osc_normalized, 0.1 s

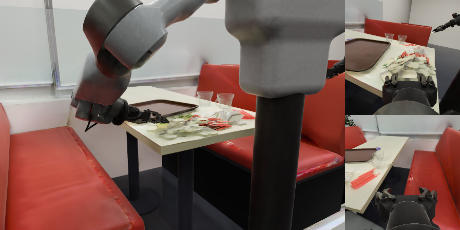R 300 -453 137, 76 30 -57, 38 -93 2, 89. L 250 277 48, 39 -84 -37, -87 -47 15, 61. Camera -617 567 288, 91 -35 -23, -36 -93 -1

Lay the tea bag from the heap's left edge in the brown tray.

[0.000, 0.000, 0.000, 0.000, 0.000, 0.000, -1.00, 0.000, 0.000, 0.000, 0.000, 0.000, 0.000, -0.20]
